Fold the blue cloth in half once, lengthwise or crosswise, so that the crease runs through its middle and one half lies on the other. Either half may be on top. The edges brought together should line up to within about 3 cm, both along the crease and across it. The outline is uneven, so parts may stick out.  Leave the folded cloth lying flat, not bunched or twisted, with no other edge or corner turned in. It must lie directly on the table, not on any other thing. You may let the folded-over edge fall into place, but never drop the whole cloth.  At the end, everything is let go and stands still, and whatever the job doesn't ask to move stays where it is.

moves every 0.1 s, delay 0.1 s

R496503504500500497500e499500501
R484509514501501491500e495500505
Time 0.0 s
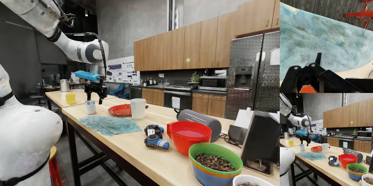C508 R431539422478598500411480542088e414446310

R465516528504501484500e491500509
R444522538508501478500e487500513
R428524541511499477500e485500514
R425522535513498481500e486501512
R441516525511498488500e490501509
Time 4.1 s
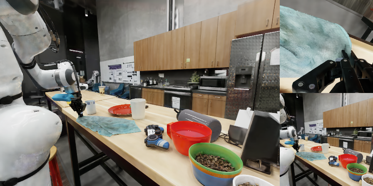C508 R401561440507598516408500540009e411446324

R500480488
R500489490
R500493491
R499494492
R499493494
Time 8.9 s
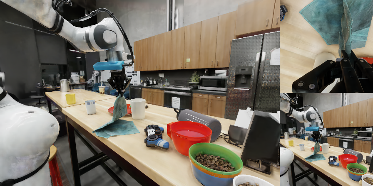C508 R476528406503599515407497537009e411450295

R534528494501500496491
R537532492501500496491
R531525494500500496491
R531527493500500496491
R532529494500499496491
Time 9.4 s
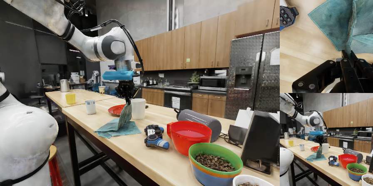C508 R485538403503599516407497537009e413449298

R534536492500499496491
R533546491499500496491
R530556490498500497491
R521553492497499497491
R513555494496499498491
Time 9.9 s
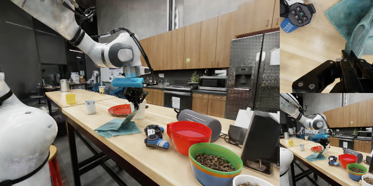C508 R496546400505598519407498538009e417447302

R507553496496499499491
R503547497496499499491
R502540498497498499491
R502527500499498498518
R503515503500499498518
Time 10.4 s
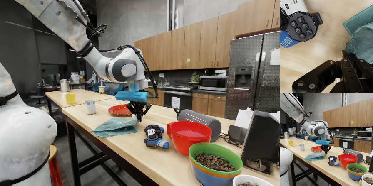C508 R498560398505599515407499537009e421446309

R504504504501500498517
R504498505502500498508
R504488503
R503479502
R498460500502500498526
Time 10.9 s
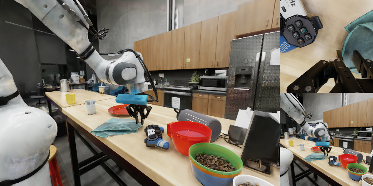C508 R498561398505599515407499537027e421446308

R492445497501500498526
R485433496500500498540
R480428495500501497540
R481435494499501497540
R484444494499502497530
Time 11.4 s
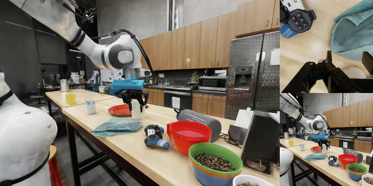C508 R491541398503598517406497535067e415448299

R492464494498502497521
R499480495498503497512
R503492496498503497500
R505497497497503497500
R505497498497503497500
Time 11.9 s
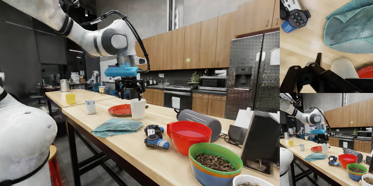C508 R488532397504598519406497534088e410451293

R505497498497503497500
R504497499498502498500
R504497499
R503498500
R502499500
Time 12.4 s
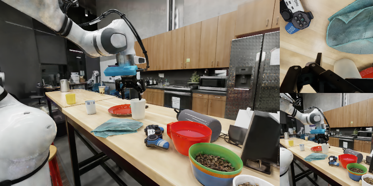C508 R489532397506598516407500537088e410450294

hold
hold
hold
hold
hold
hold
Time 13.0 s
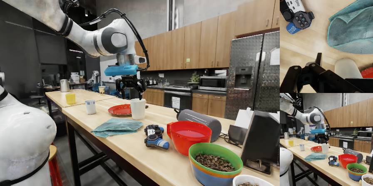C508 R490532397506599516407500537088e410450294

hold
hold
hold
hold
hold
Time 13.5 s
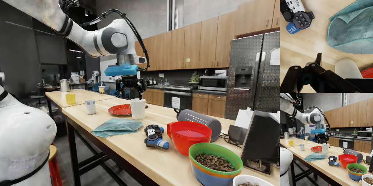C508 R490532397506599516407500537088e410450294

hold
hold
hold
hold
hold
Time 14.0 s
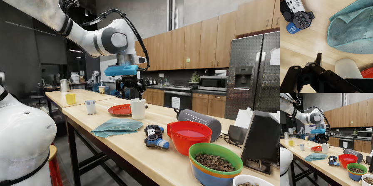C508 R490532397506599516407500537088e410450294

hold
hold
hold
hold
hold
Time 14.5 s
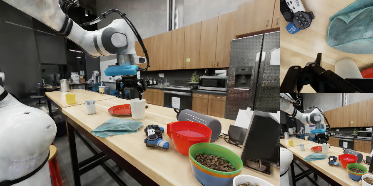C508 R490532397506599516407500537088e410450294

done
